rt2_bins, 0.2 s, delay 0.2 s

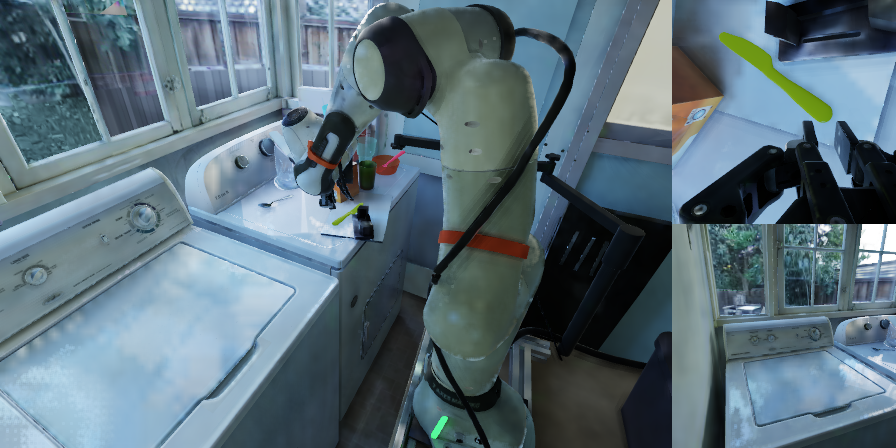R 449 -407 103, -6 -45 -89, -35 85 -40, 21. Camera 43 437 647, 35 -76 -55, -91 -42 0

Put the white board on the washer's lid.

0 108 137 133 115 128 128 180
